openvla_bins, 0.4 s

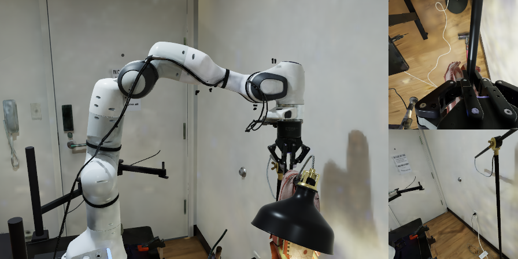R 300 136 1226, 0 100 8, 100 1 -6, 16. Camera 850, 0 -96 -26

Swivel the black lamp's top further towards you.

120 138 132 146 142 128 0
